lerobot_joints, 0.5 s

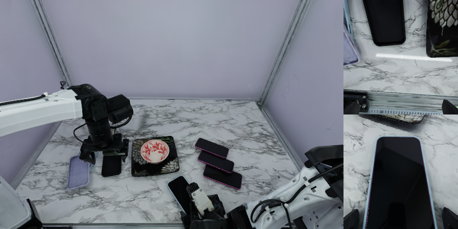R joints 95 98 33 2 46 51, 97 -88 16, 69 38 -61, 51 -86 5, 94. L joints -46 92 80 -79 1 -51, 191 200 149, -1 1 -100, 10 -99 -1, 94. Camera -175 0 652, 77 -1 -64, 0 -100 2
{"right_j1.pos": 95.0, "right_j2.pos": 97.9, "right_j3.pos": 32.9, "right_j4.pos": 2.0, "right_j5.pos": 45.9, "right_j6.pos": 50.9, "right_grip.pos": 99, "left_j1.pos": -45.5, "left_j2.pos": 92.0, "left_j3.pos": 79.7, "left_j4.pos": -79.1, "left_j5.pos": 0.9, "left_j6.pos": -51.3, "left_grip.pos": 100}

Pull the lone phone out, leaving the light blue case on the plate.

{"right_j1.pos": 95.4, "right_j2.pos": 99.4, "right_j3.pos": 32.4, "right_j4.pos": 4.7, "right_j5.pos": 48.2, "right_j6.pos": 50.8, "right_grip.pos": 100, "left_j1.pos": -45.5, "left_j2.pos": 92.0, "left_j3.pos": 79.7, "left_j4.pos": -79.1, "left_j5.pos": 0.9, "left_j6.pos": -51.3, "left_grip.pos": 100}
